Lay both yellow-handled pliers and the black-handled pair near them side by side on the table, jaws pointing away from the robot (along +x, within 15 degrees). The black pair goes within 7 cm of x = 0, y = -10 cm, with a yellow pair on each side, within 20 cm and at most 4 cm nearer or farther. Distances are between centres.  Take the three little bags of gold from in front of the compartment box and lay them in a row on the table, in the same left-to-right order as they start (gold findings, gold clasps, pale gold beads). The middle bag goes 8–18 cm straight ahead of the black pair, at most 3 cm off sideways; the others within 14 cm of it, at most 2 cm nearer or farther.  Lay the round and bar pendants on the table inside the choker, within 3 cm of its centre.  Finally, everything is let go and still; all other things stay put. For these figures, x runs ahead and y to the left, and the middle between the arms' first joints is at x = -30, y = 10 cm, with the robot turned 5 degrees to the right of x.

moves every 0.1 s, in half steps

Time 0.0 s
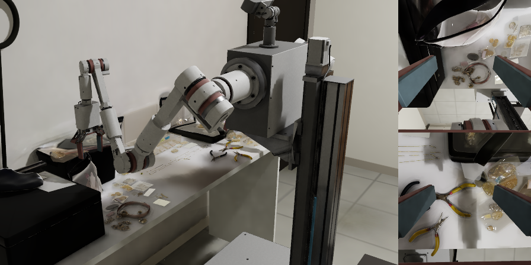C520 R541695796476595519560500580078e612685761 L406667642500600499561500579079e441659614

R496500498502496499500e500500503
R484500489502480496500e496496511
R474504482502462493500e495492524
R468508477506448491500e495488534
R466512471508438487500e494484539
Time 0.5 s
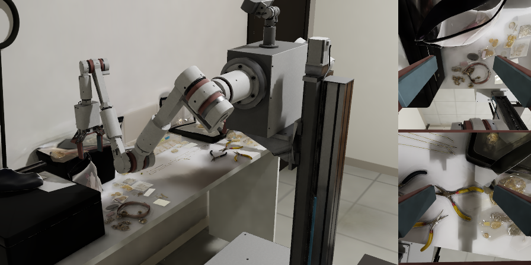C520 R536697791477596514533494594078e612684766 L406667642500600499561500579079e441659614

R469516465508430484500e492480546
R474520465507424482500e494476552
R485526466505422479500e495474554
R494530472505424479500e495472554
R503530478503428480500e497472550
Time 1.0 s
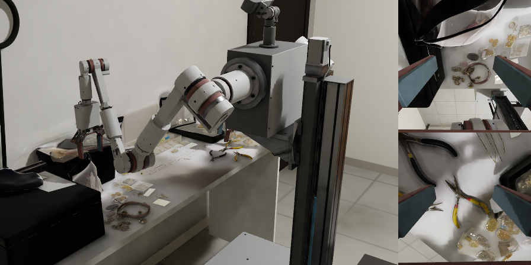C520 R532704782487599505462490592078e611678779 L406667642500600499561500579079e441659614

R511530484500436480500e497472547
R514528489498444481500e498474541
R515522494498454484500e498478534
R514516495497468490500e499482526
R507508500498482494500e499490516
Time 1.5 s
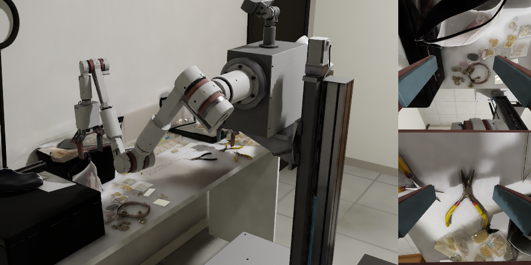C520 R535711779499600500427499569078e611672787 L406667642500600499561500579079e441659614

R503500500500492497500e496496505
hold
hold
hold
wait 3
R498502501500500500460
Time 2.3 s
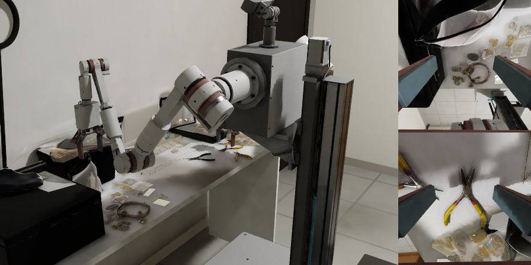C520 R535711779500600500426499567073e611672788 L406667642500600499561500579079e441659614

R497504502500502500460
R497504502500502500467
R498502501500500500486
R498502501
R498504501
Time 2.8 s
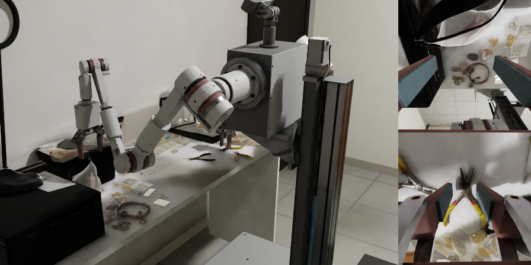C520 R535711780500600501426500567036e611672788 L406667642500600499561500579079e441659614

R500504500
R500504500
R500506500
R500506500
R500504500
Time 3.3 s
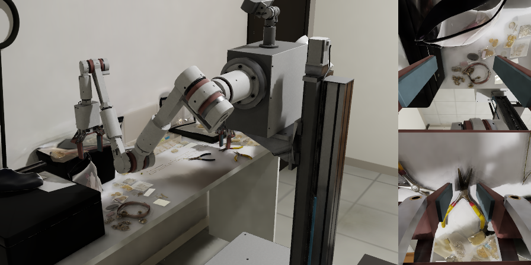C520 R534712780500600501426499567036e611672788 L406667642500600499561500579079e441659614

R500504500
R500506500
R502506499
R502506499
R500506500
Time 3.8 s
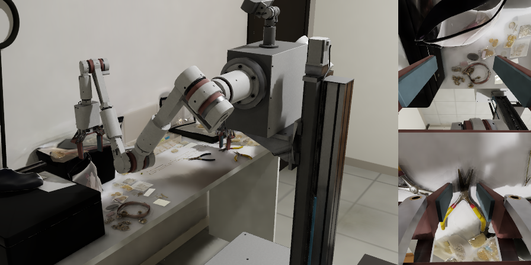C520 R534713780500600501426499567036e612672787 L406667642500600499561500579079e441659614

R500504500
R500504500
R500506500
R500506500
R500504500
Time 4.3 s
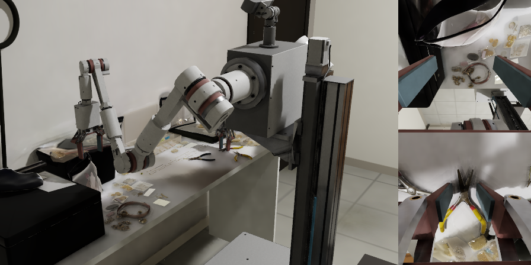C520 R534715780500600501426499567036e612673787 L406667642500600499561500579079e441659614

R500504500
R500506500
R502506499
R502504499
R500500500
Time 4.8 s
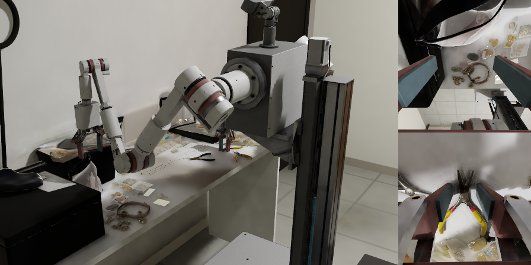C520 R534715780499600501426499567036e612673787 L406667642500600499561500579079e441659614

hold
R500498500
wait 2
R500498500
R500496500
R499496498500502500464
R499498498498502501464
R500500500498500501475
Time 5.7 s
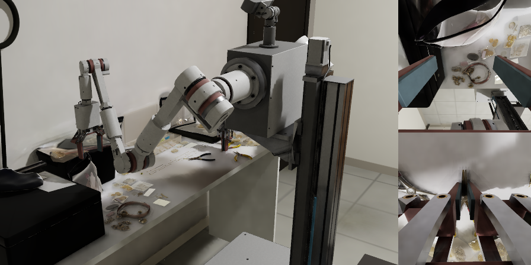C520 R534715780499600500426499568008e612673787 L406667642500600499561500579079e441659614

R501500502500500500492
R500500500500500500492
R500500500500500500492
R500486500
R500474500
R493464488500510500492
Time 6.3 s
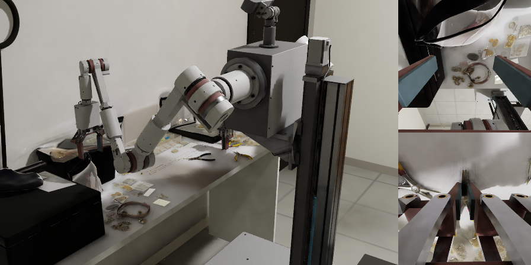C520 R535712779500600500428500569008e610672787 L406667642500600499561500579079e441659614

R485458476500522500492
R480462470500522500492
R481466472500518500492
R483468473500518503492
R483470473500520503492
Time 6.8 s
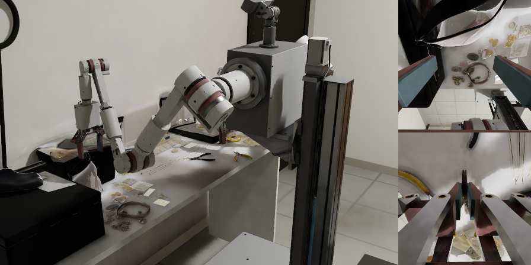C520 R531703773500600500443500582008e600673784 L406667642500600499561500579079e441659614

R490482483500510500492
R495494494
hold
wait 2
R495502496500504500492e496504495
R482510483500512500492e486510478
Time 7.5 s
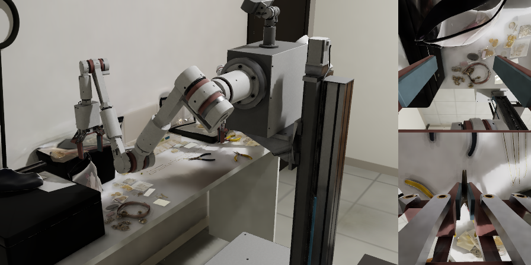C520 R529701771500600501447499585008e596674781 L406667642500600499561500579079e441659614

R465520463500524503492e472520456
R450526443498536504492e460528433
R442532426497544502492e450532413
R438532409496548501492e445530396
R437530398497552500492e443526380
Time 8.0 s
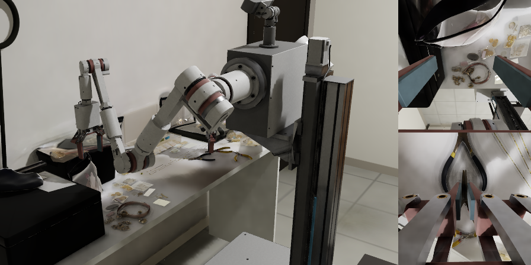C520 R515709754498600501484499599008e585680761 L406667642500600499561500579079e441659614

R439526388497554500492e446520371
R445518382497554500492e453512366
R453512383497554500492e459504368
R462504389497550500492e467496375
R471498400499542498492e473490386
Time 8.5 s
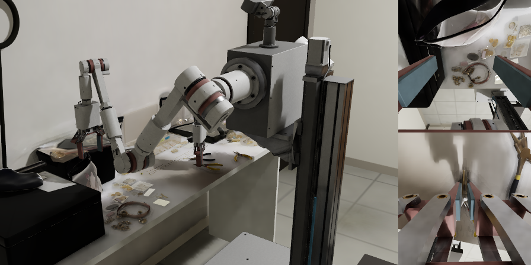C520 R503712727499600501534499594008e574683729 L406667642500600499561500579079e441659614

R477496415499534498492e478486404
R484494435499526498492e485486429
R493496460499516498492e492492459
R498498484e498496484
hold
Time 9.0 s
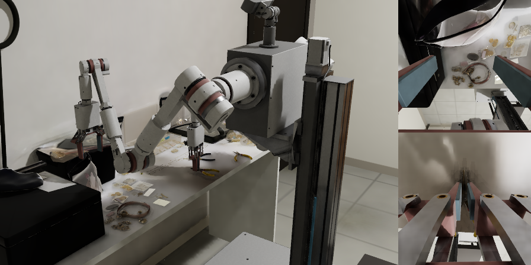C520 R500711716500600500550499587008e571680715 L406667642500600499561500579079e441659614

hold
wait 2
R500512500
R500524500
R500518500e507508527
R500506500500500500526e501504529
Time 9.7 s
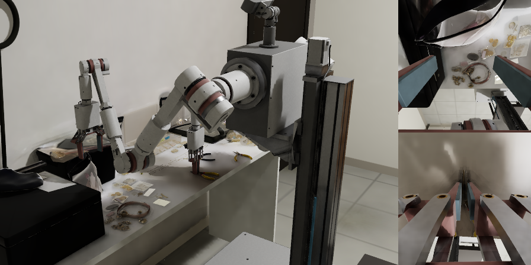C520 R500715715500600500550500587010e573681717 L406667642500600499561500579079e441659614

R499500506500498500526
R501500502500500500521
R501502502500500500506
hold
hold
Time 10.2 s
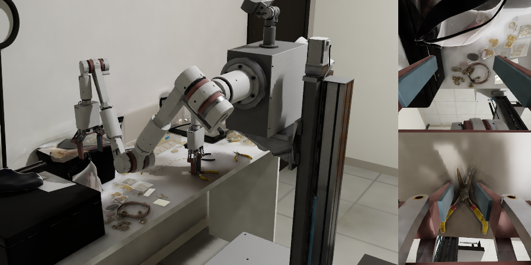C520 R500715715500600500550500587033e572681719 L406667642500600499561500579079e441659614

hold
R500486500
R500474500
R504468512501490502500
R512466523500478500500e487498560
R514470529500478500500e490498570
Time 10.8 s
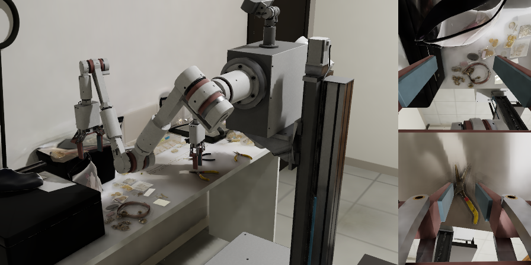C520 R502708718500600499541501591033e570680725 L406667642500600499561500579079e441659614

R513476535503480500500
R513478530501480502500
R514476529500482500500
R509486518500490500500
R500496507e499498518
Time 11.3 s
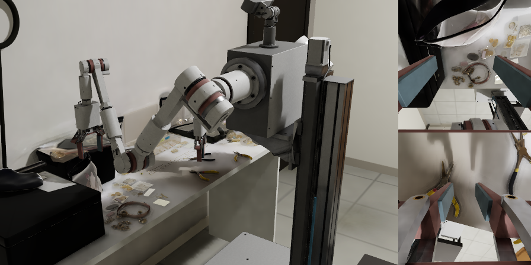C520 R505703724501600500527500596033e569680734 L406667642500600499561500579079e441659614

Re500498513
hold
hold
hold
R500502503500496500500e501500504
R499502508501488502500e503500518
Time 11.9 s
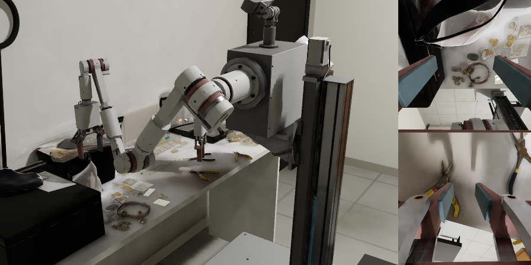C520 R505703724500600500525500597033e569680736 L406667642500600499561500579079e441659614

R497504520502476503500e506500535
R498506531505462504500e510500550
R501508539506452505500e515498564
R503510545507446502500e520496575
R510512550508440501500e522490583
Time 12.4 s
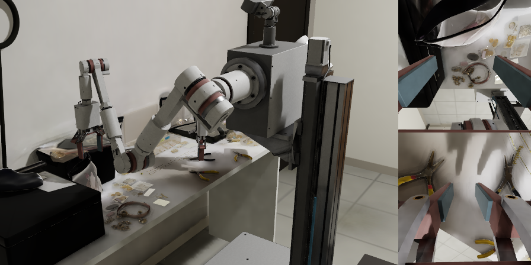C520 R505705732496600503482497598033e573679751 L406667642500600499561500579079e441659614

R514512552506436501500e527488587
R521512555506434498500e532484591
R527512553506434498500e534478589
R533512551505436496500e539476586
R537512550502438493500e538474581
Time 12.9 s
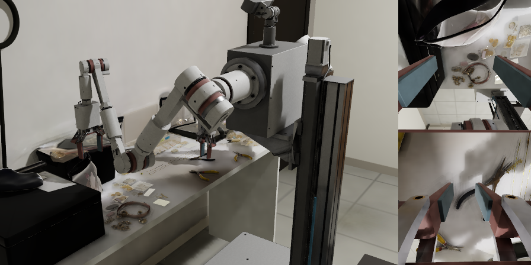C520 R511708744496600503427495568033e581674773 L406667642500600499561500579079e441659614

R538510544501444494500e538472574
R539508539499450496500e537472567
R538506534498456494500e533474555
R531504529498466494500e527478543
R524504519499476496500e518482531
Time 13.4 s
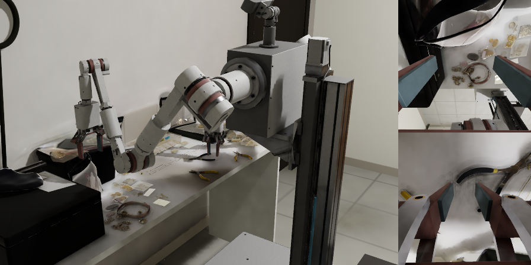C520 R520710752499600500406499533033e589668787 L406667642500600499561500579079e441659614

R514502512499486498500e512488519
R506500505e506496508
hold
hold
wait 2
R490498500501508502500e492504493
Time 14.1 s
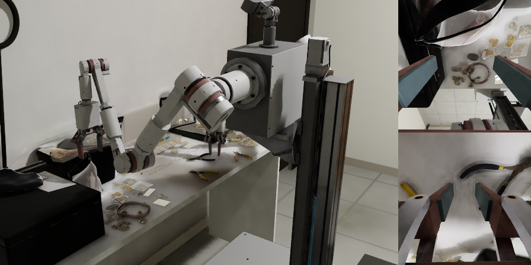C520 R521710753500600500405500530033e590667788 L406667642500600499561500579079e441659614

R464496505502528503500e475512473
R436492505502552506500e457522449
R423490500500572507500e446530428
R425494493496582505500e443532413
R439500488494584502500e445528406
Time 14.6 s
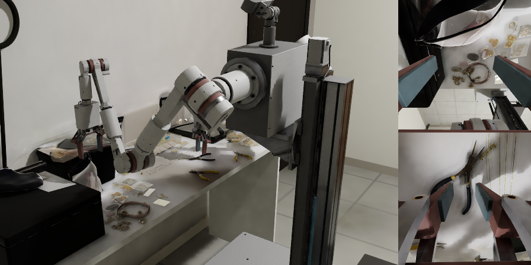C520 R504708756496600503439495579033e580673774 L406667642500600499561500579079e441659614

R457506482493576498500e453522410
R475508479492560493500e462514426
R487506482495536494500e477508452
R496502491499512498500e490502480
R499500496
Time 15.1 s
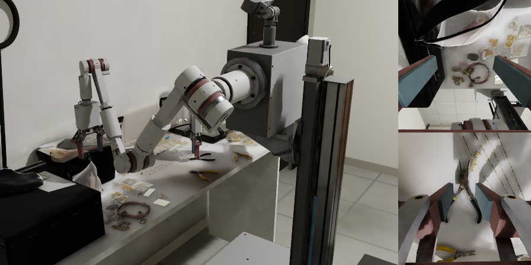C520 R499710753500600501472499596033e572676760 L406667642500600499561500579079e441659614

hold
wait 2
R493510498500502500500
R486520495
R490518493
R496518495
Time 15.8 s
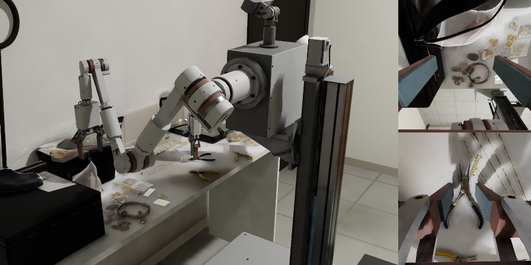C520 R498713752500600501473499596033e572676759 L406667642500600499561500579079e441659614

R499520498
R500514500499502498467
R500504500500502500467
R500500500500500500478
R502500499500500500488
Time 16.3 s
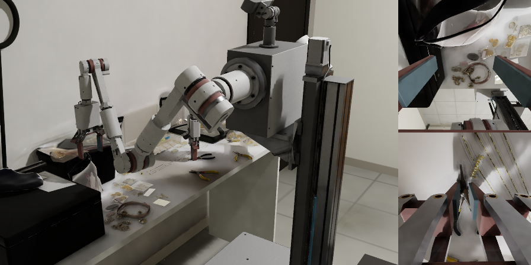C520 R497715752500600501474499596012e573677759 L406667642500600499561500579079e441659614

R500500500500500500488
R500500500500500500488
R500488500
R500474500
R510468493500510500490
R518464484500522500490
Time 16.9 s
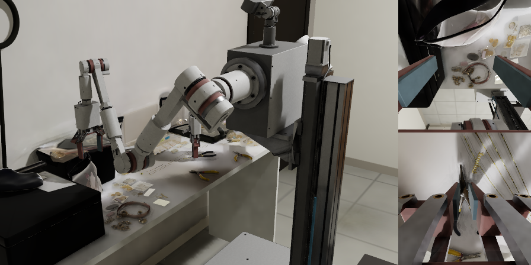C520 R499710751501600501479499598012e572676758 L406667642500600499561500579079e441659614

R521470482498522501490
R520476483498520501490
R520478483500520500490
R521476482501518502490
R512486489500510500490
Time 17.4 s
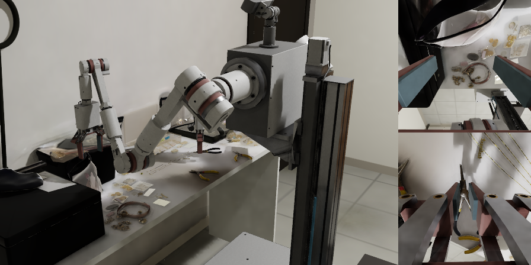C520 R505704747500600501497499600012e572677754 L406667642500600499561500579079e441659614

R502496496
hold
hold
hold
R504506495501510502490e508508487
R516518481500534503490e521524452
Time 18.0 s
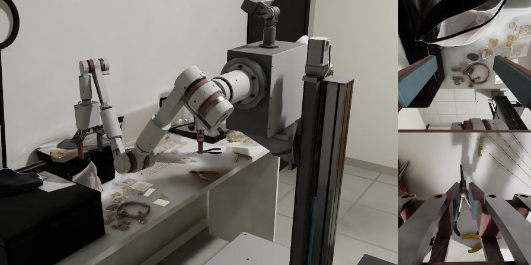C520 R505704746500600501505499600012e573679750 L406667642500600499561500579079e441659614

R532532466498560501490e537536415
R546538458497572500490e546538394
R549532461497568500490e547530398
R538522474499546498490e533518431
R518510487499518498490e514506472
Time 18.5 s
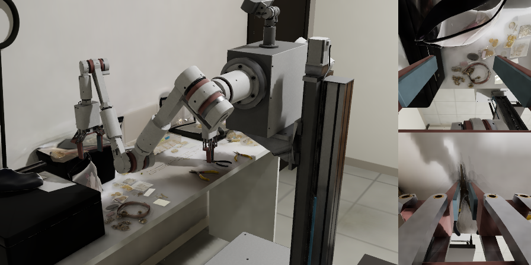C520 R516712738501600500554499584012e582686730 L406667642500600499561500579079e441659614

R504502495
hold
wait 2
R500512500
R500524500
R501518502
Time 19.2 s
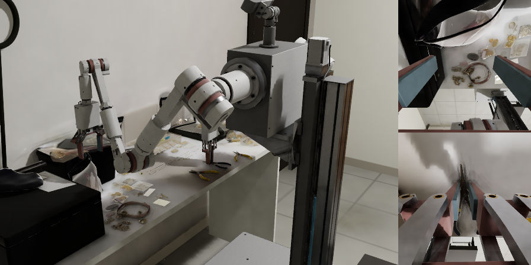C520 R515714738500600500555500584012e583686729 L406667642500600499561500579079e441659614

R502506499500500500522
R500502500500500500522
R500500500500500500519
R500500500500500500505
hold
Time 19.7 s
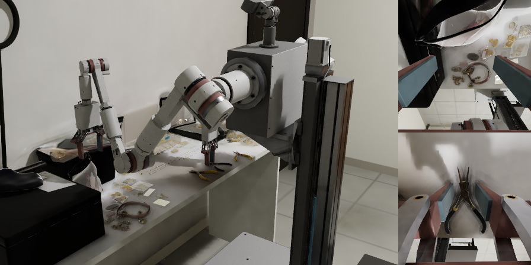C520 R515714738500600500555500584033e583686729 L406667642500600499561500579079e441659614

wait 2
R500488500
R500474500
R512468509500510500500e489496518
R520466517500520500500e494498519
R524470522500522500500
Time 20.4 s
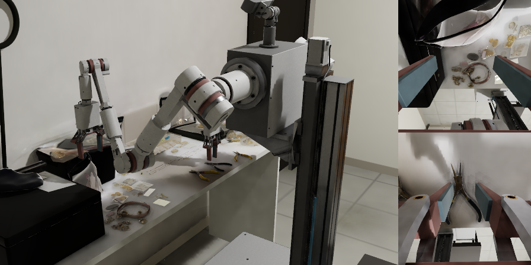C520 R518708740501600500562500578033e582686732 L406667642500600499561500579079e441659614

R523474521501522502500
R523476521501520502500
R522478519500520500500
R513488510500512500500
R502496503e501500512
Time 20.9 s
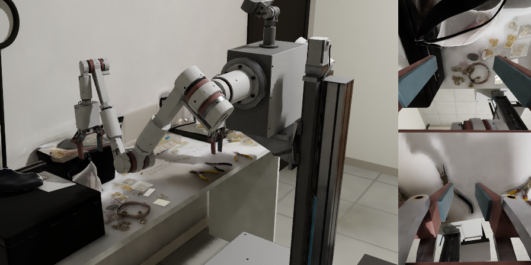C520 R523703744500600500573500568033e582685733 L406667642500600499561500579079e441659614

Re501500512
hold
hold
hold
R532512526497514500500e530510510
R602536584496546501500e597526530
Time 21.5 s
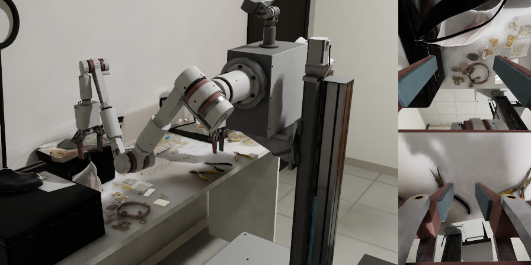C520 R528705749499600499579501561033e586686735 L406667642500600499561500579079e441659614

R661546627499568498500e651532542
R645532609505554496500e629520533
R570514550503524498500e561506515
R514502509
hold
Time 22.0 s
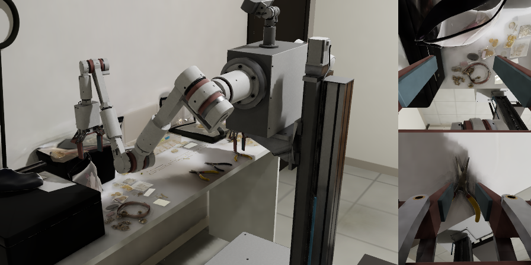C520 R550710765501600500594499534033e607690741 L406667642500600499561500579079e441659614

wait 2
R496508508
R489516516500502500500
R489518518500504500500
R494518509
R498520501
